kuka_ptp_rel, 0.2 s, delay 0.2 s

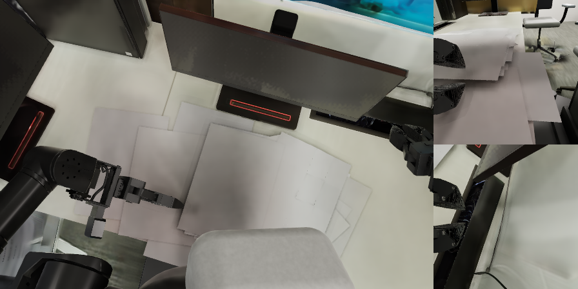R joints -6 -65 9 -117 -76 52 -15, 483 -315 170, 62 21 -76, 32 -95 0, 19. L joints 13 55 -12 -100 -94 -64 19, 200 172 37, -4 -82 -58, 3 57 -82, 22. Camera 146 54 1129, 21 5 -98, 22 -98 0

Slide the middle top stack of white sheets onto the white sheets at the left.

R: GRIP(20.0)
L: PTP_REL {A1 -0.08, A2 -0.09, A3 -0.28, A4 0.25, A5 -0.47, A6 0.21, A7 0.36}
L: GRIP(19.9)
